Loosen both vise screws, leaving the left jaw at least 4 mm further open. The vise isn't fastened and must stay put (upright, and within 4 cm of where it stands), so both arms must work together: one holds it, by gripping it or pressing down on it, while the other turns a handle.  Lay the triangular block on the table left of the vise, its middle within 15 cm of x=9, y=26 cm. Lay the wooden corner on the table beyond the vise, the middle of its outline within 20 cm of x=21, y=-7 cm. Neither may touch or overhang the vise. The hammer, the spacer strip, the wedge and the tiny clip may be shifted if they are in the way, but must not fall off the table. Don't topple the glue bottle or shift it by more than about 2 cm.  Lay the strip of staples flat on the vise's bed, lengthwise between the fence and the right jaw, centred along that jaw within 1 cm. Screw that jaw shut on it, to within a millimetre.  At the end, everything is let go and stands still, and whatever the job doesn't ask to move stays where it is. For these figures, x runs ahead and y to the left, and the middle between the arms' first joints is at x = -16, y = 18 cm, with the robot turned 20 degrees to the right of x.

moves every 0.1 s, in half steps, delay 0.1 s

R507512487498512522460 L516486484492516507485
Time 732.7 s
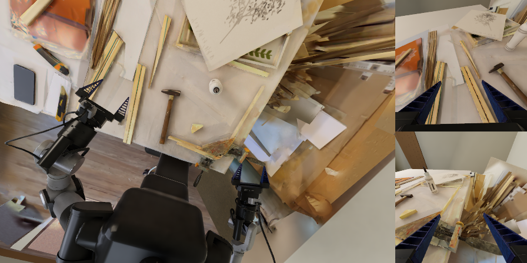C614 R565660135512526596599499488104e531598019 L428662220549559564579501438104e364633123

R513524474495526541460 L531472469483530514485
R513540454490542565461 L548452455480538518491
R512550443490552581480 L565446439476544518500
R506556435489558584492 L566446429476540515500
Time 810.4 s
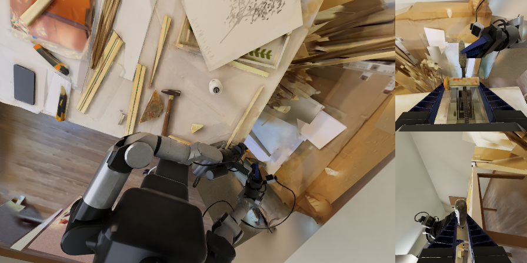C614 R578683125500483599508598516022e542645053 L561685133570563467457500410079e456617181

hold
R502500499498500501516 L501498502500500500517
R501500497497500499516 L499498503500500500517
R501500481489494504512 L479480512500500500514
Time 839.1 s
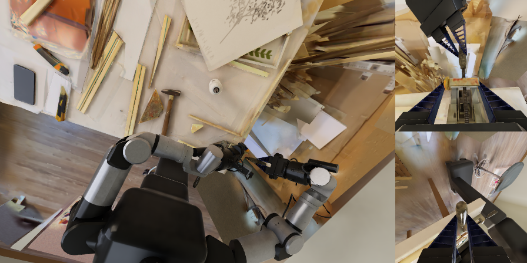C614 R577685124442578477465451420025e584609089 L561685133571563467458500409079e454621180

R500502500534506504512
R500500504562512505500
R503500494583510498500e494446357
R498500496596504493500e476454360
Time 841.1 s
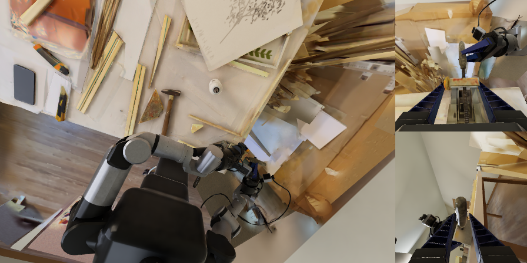C614 R577683126506475597512596525037e540648059 L561685133571563467458500409079e454621180

R505500497
hold
hold
hold
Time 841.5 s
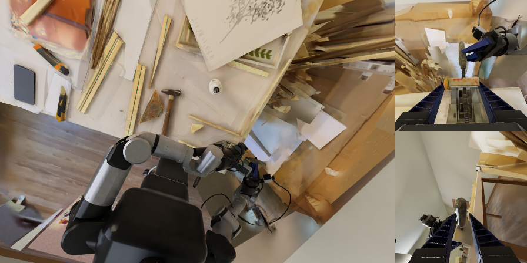C614 R578683126506475597512596524037e540648058 L561685133571563467458500409079e454621180

hold
R500500500498498501476
R500500500496496500476
R498502501473480508487
R496504500451466515492
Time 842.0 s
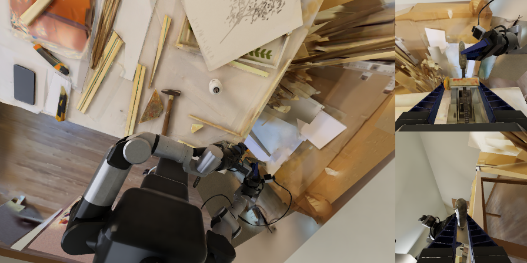C614 R578683126501483599507598517022e542644054 L562685133571563467458500409079e454621180

R493504499432458526492
R492504498420458537492
R492504498419466540490
R494504497422476541490e589408497
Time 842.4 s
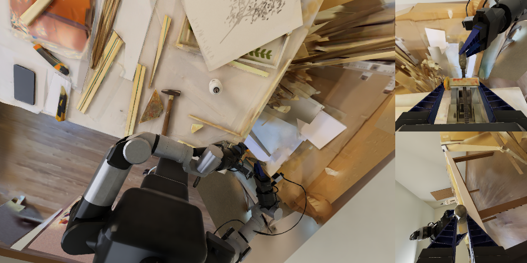C614 R578684126471532590484591462022e554627042 L562684133571563467458500409079e454621179

R494504497427488538490e579420516
R496502497431494533490
R496502497432496530490
R496502497433498528490
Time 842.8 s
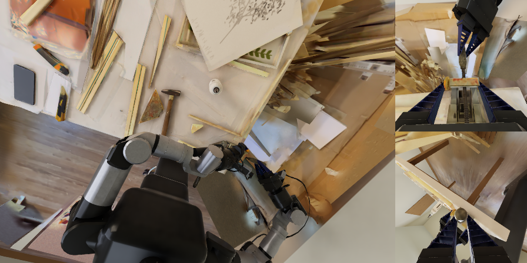C614 R577684125453563562466552421022e570610048 L562684133571563467458500409079e454621179

R496502497431500524490
R496502497430500522490
R496502497420498517490
R499500498413496511490
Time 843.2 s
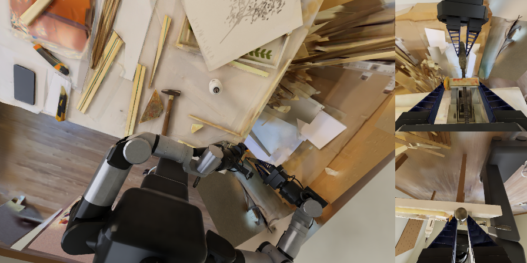C614 R577685124442578522460496408022e582604066 L561685132571563467458500409079e454621179

R499498498414490502490
R500498500416486493490
R499498503454490496490
R498498505488496500490
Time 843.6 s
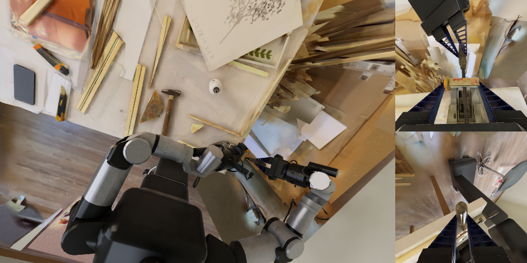C614 R577685123443578476466450420021e585609089 L561685133571563467458500409079e454621179

hold
hold
hold
hold
R500498500500500500528 L500498500500500500520
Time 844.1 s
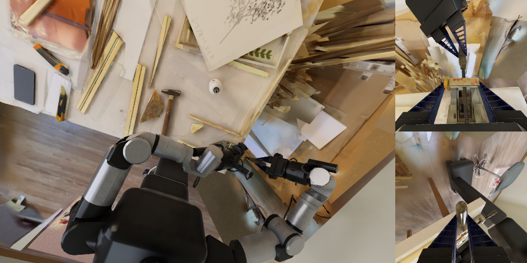C614 R577685123442578476466450420021e584609092 L561685133571563467458500409079e454621180

R501498502502500499528 L498498501500500500520
R509488504507502501519 L489490504500500500517
R518478504514504501500 L478480510
R534462495539506501500e513442429 L464466513
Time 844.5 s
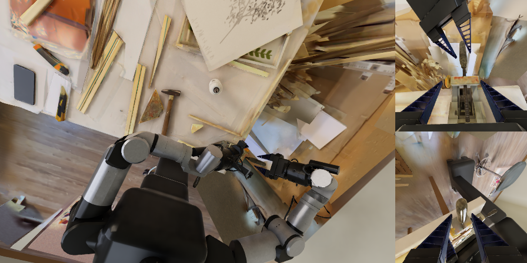C614 R578682124441579481465454418048e585606087 L559683134571563468458501409098e451620182

R541452487564508501500e510422390 L456456515
R539462472554508498500 L461460512
R523474476543508499500 L470468507
R512486489523504501500 L482484501
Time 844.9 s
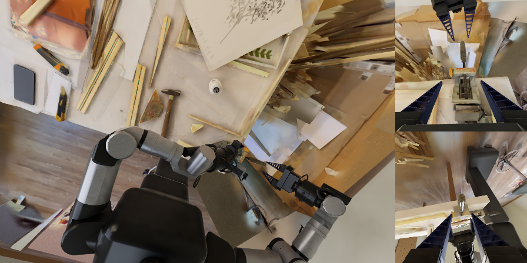C614 R585673123440578518461492408048e586596074 L552676138571563468458501409098e445618187

R505500488 L494494497
L499498494
L500498496
hold
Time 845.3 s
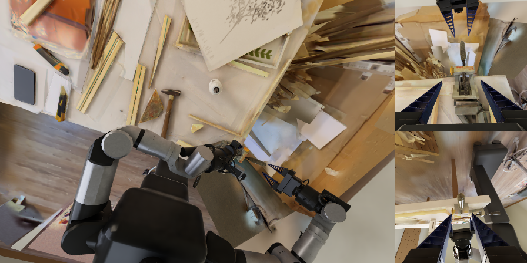C614 R585673121440578519461493408048e586595070 L551675138571563468458501409098e444617188

hold
hold
hold
hold
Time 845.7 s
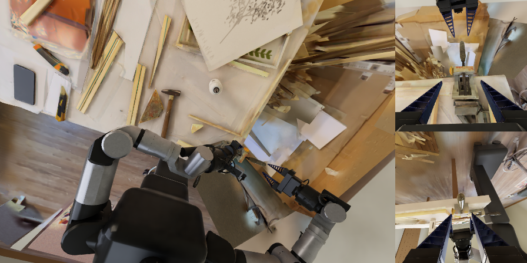C614 R585673122440578519461493408048e586595070 L551675138571563468458501409098e444617188

hold
hold
hold
hold
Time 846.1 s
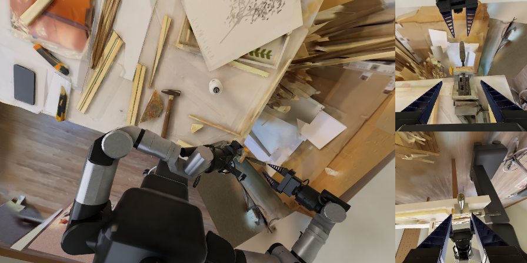C614 R585673122440578519461493408048e586595070 L551675138571563468458501409098e444617188

hold
hold
hold
